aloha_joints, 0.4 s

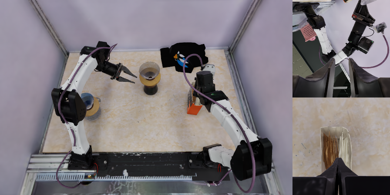R joints 14 67 50 -24 19 16, 329 -275 158, 75 -15 -64, -20 -98 0, 0. L joints -14 115 111 -80 59 -65, 332 57 263, -16 -85 -51, 78 -42 46, 22. Camera -157 -31 955, 49 3 -87, 0 -100 -4
[-0.237, 2.000, 1.944, -1.396, 1.029, -1.137, 0.24, 0.240, 1.172, 0.879, -0.425, 0.339, 0.275, 0.00]

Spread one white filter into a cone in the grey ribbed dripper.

[-0.237, 2.000, 1.944, -1.396, 1.029, -1.137, 0.24, 0.246, 1.156, 0.875, -0.444, 0.343, 0.279, 0.00]
